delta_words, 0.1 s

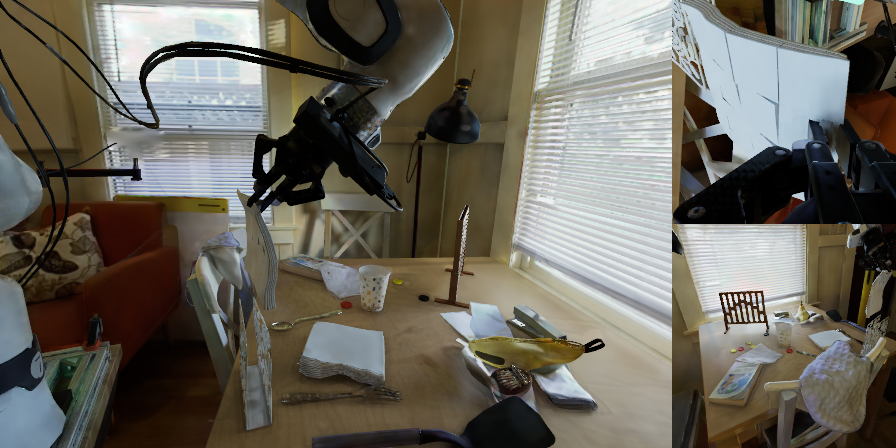R -117 88 503, -70 70 15, -71 -64 -30, 13. Camera 438, 0 23 97, 100 -2 0

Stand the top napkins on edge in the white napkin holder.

R left 5 down 2 near 15 tipnear 2 ccw 3 tipleft 2 close 13
